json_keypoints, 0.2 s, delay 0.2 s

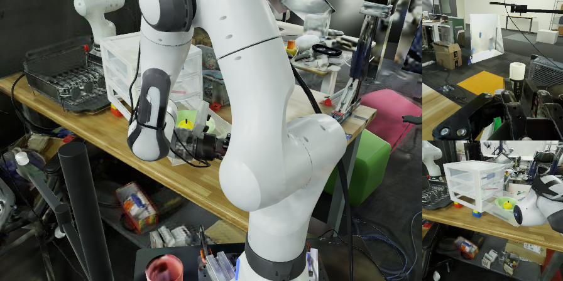R 343 -25 180, -16 -98 -9, -99 16 1, 17. Camera -531 169 793, 84 -7 -54, -8 -100 0
{"arm": {"points": [363.0, 93.2, 191.6, 361.7, -27.6, 180.1, 325.2, -21.6, 180.5]}}

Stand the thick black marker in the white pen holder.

{"arm": {"points": [357.4, 104.3, 169.7, 346.7, -15.3, 159.7, 327.0, -11.8, 159.4]}}
